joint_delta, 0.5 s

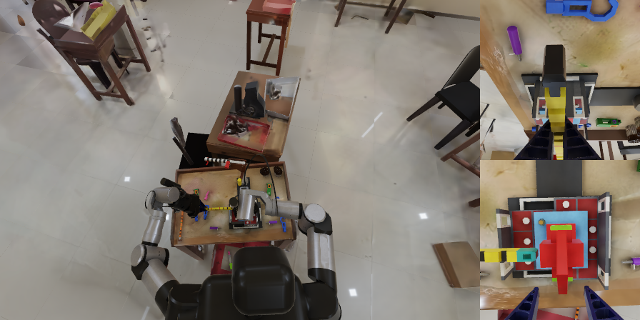R joints -86 -31 67 -93 -68 88 -10, 404 -4 182, 27 1 -96, 0 -100 -1, 41. L joints -46 50 -18 -71 85 90 -14, 433 213 153, 0 -48 -88, 100 0 0, 10. Camera 51 19 1338, 50 -1 -87, -4 -100 -2

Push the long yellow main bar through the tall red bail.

R516511515526518476486499 L500500500501499500500490
